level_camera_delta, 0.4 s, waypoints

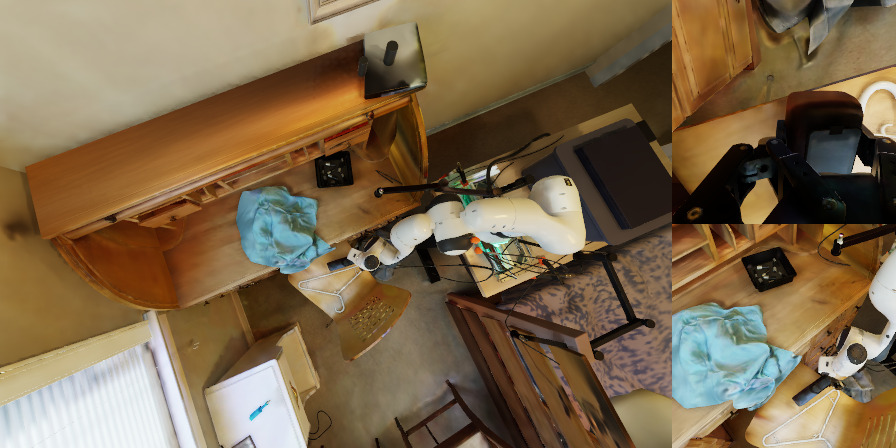R 130 1368 -6, -11 99 5, 33 9 -94, 57. Camera 1063, 0 99 15, 100 0 0

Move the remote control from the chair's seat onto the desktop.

R555353500493519495459
